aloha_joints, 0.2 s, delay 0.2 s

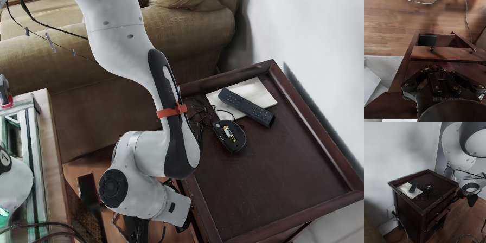R joints 44 70 -41 -137 149 128 -121, 400 -131 166, 43 2 -90, -3 100 1, 27. Camera 303 -386 1026, 18 52 -83, 95 -32 0
[0.760, 1.216, -0.719, -2.388, 2.602, 2.240, -2.113, 0.30]

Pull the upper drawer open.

[0.780, 1.176, -0.696, -2.515, 2.472, 2.280, -2.075, 0.01]
